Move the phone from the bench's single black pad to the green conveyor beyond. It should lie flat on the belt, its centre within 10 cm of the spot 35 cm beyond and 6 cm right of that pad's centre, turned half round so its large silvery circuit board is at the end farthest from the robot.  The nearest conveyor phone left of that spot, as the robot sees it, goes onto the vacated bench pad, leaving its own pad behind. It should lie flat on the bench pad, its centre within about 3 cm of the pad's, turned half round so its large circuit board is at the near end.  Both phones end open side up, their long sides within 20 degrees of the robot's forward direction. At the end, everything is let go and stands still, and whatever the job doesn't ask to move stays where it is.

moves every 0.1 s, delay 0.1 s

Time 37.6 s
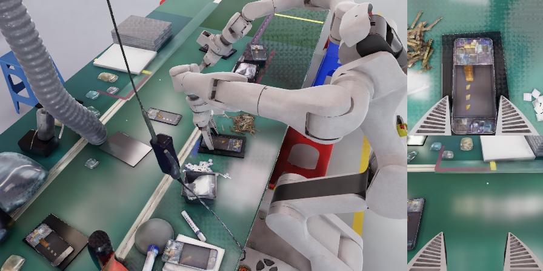C545 R488722577448582523540500592099e612633563 L508751494531595492477499403088e517630439

hold
hold
hold
hold
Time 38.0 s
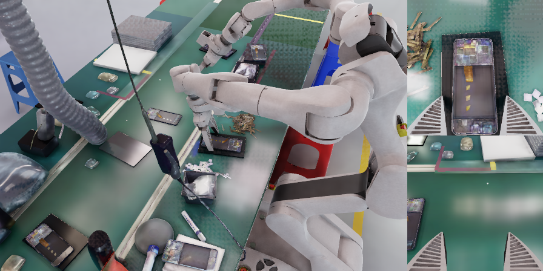C545 R488722577448582523540500592099e612633563 L508751494531595492476499403097e517630439

L500491500
L500483500501500501500
L497472502501499503500e482458485
L494464501501498504500
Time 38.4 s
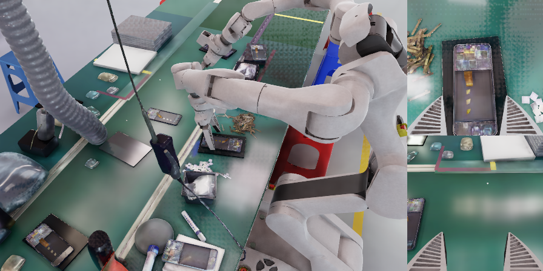C545 R488722577448582523540500592099e612633563 L510747494531595491474499403097e514624437

L494462503502498505500
L494465502502499505500
L495478502501499503500
L496491502e503490501
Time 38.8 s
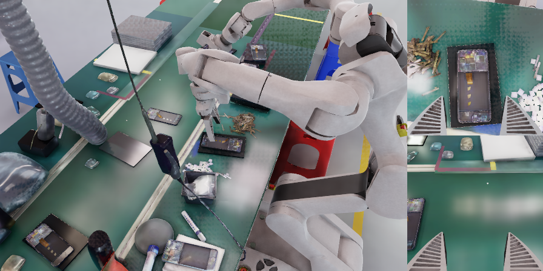C545 R488722577448582523540500592099e612633563 L509735494525597493475499403097e509609432

L499498502e503496503
L500498503
L500498503
L500498502
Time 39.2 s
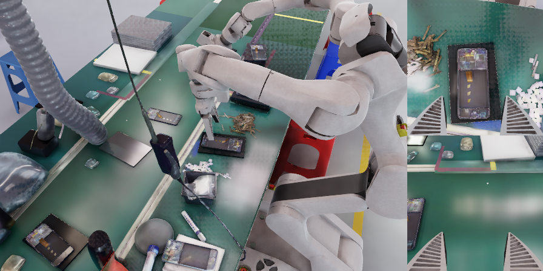C545 R488722577448582523540500592099e612633563 L508734494524597493476499403097e510607432

hold
hold
hold
hold
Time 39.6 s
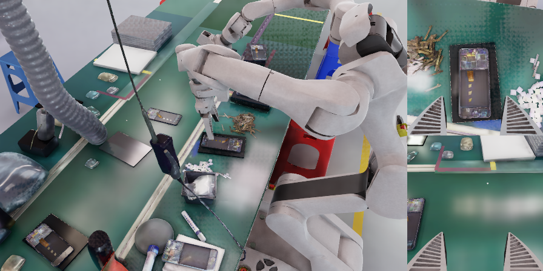C545 R488722577448582523540500592099e612633563 L508733494525597493476500403097e510607432

hold
hold
hold
hold
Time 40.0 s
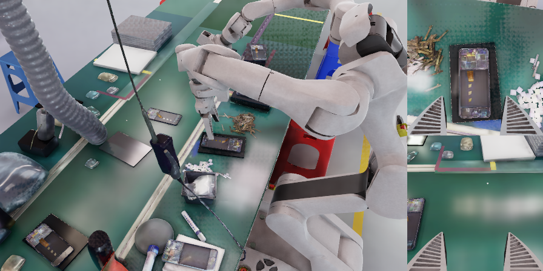C545 R488722577448582523540500592099e612633563 L508733494525597493476500403097e510607432

hold
hold
hold
hold
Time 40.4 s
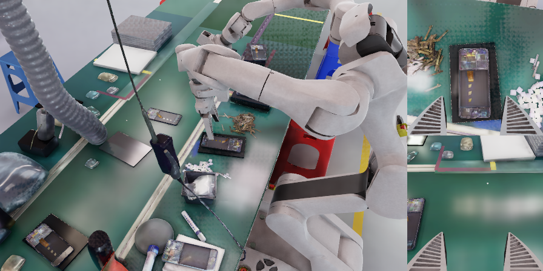C545 R488722577448582523540500592099e612633563 L508733494525597493476500403097e510607432

hold
hold
hold
hold
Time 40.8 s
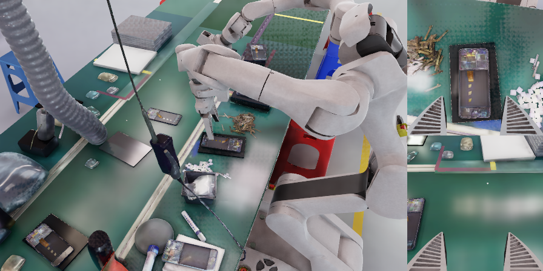C545 R488722577448582523540500592099e612633563 L508733494525597493476500403097e510607432

done
